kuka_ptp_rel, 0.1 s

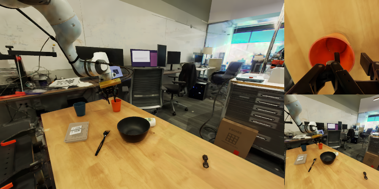R joints 19 47 4 -97 -18 151 -38, 645 262 81, 15 -4 -99, -95 26 -16, 37. Camera 281 -483 407, 63 71 -32, 75 -66 1

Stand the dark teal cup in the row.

PTP_REL {A1 0.12, A2 -2.54, A3 0.68, A4 -1.55, A5 1.22, A6 -2.26, A7 2.54}
GRIP(35.9)
